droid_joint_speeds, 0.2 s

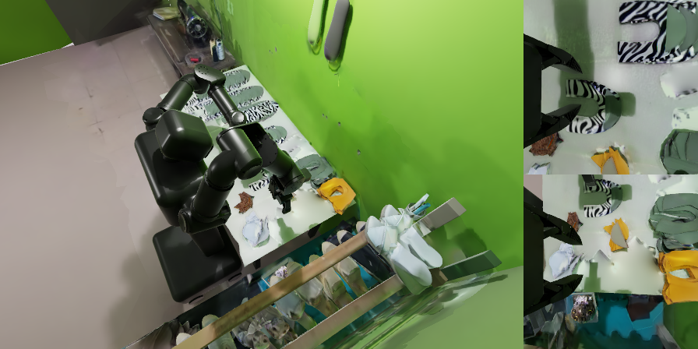R joints 20 -177 -3 -128 179 29 -3, 323 -221 139, 1 0 -100, 0 -100 0, 66. L joints 84 139 67 -123 166 6 72, 326 80 38, 0 0 -100, 0 -100 0, 69. Camera 16 -601 1225, 25 44 -86, 87 -49 0

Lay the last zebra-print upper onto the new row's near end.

[0.00, 0.00, 0.00, 0.00, 0.00, 0.00, 0.00, 0.29, 0.16, 0.09, -0.11, 0.14, -0.19, -0.01, -0.14, 0.26]
